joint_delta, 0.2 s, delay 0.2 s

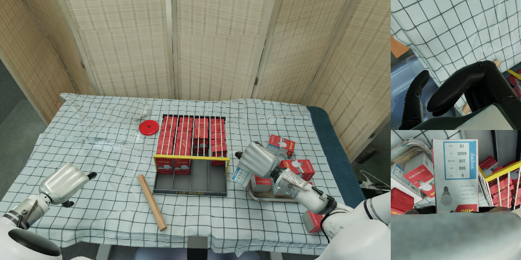R joints 36 -71 1 -103 -90 65 -73, 399 -187 186, 52 -6 -85, 43 88 21, 57, tips -13 88 127, -26 137 140, -30 84 91, -39 83 66, -55 82 58. L joints -28 -60 30 -103 89 93 38, 281 357 168, 21 -7 -98, 84 -49 22, 84, tips 2 74 138, 15 148 148, 20 81 84, 34 84 73, 49 86 63. Camera -44 12 827, 66 -1 -75, 1 -100 2

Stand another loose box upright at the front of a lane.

R465375474540405550296490t500500500r500500500 L500500500500500500500505t500500500i500500500
